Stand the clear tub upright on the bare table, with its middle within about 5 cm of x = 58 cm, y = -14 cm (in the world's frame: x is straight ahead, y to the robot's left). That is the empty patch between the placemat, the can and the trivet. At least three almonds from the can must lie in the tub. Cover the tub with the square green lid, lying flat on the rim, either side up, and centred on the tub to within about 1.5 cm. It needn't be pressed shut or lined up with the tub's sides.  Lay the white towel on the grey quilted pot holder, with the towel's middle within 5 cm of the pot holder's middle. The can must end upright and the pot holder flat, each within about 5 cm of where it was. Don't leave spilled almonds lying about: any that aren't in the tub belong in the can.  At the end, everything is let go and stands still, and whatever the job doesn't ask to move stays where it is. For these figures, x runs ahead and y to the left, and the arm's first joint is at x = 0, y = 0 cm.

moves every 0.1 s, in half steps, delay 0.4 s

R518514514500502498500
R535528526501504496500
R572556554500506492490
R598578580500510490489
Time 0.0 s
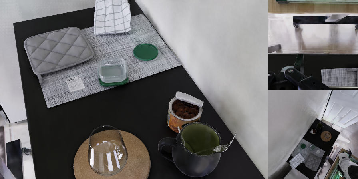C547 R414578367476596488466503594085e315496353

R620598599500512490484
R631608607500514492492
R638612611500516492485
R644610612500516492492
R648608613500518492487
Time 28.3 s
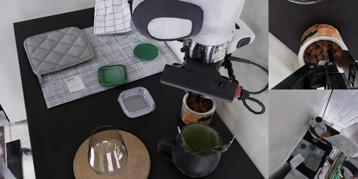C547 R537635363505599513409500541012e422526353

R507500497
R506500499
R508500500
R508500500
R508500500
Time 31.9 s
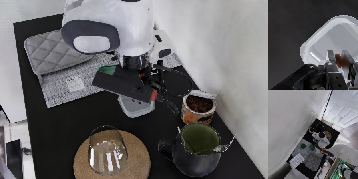C547 R504652376506599512409500541012e412512357

R498498498500500500511
hold
hold
hold
hold
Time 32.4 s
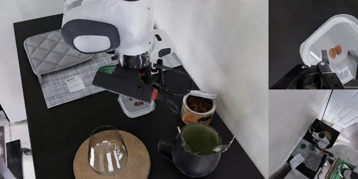C547 R504652376506599512409500541031e412512357

hold
hold
hold
hold
hold
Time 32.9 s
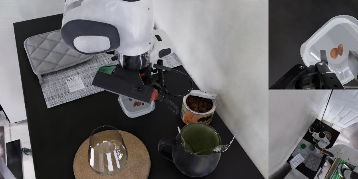C547 R503652376506599512409500541031e411511357

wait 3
R502474500
R502446500
R526404495502514498500
R545372489502526500500
R594390479506550501500
R638418476510570500500
R667466472513580499500
R682506471512584501500
R661532483512570502500
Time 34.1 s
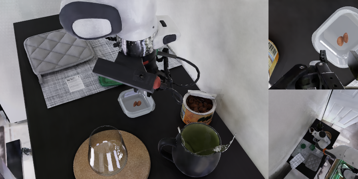C547 R510636374511599511414504551031e409508357

R636542494510554502500
R593538505507532504500
R559528510505518505500
R534516511503508505500
R522510511503504505500
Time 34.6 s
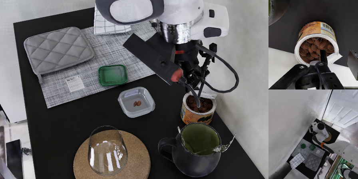C547 R536629367519598508447503585031e414514358

R516508510503502505500
R512510509503502507500
R514508509
R515504505
R512500502
